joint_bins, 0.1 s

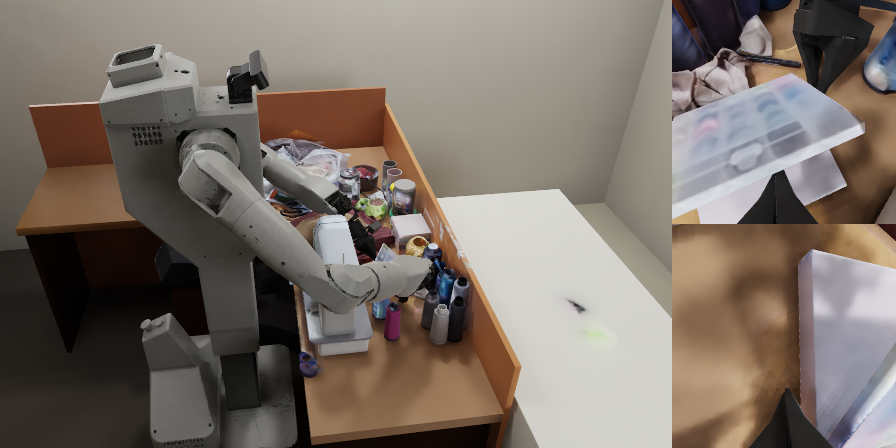R joints -54 -35 88 72 8 39 52, 529 -57 19, -29 54 -79, 44 81 38, 0. L joints 13 44 -48 -109 36 36 2, 494 46 88, 48 -56 -67, -77 -64 -1, 0. Camera 115 -1531 1334, 13 82 -56, 99 -15 0

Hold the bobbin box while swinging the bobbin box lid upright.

128 129 128 128 128 128 128 0 128 128 128 128 128 128 127 0
